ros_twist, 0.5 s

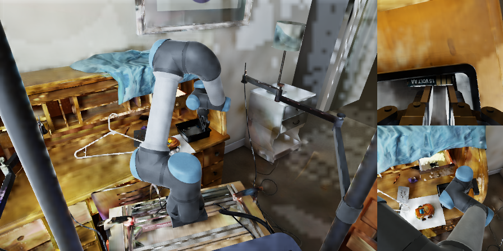R 545 -269 58, 1 -12 -99, -100 -9 0, 14. Camera -622 163 816, 83 -23 -51, -27 -96 0

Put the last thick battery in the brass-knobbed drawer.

twist: {linear: {x: 0.003, y: -0.002, z: -0.018}, angular: {x: 0.01, y: 0.00, z: 0.00}}
gripper: {position: 0.003}
